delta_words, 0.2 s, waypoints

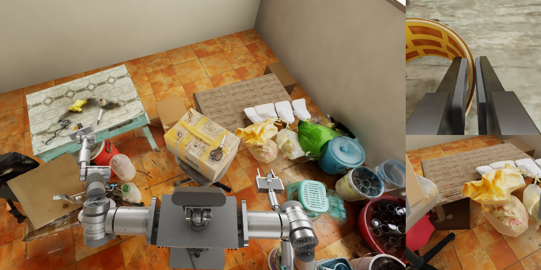R 420 1288 442, 2 40 91, 100 4 -4, 80. L -866 1379 804, -38 64 67, 87 0 49, 5. Camera 1440, 2 88 48, 100 -2 0

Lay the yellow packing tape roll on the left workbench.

R left 1 down 2 near 1 tipaway 0 L right 1 down 3 tipaway 0 close 5
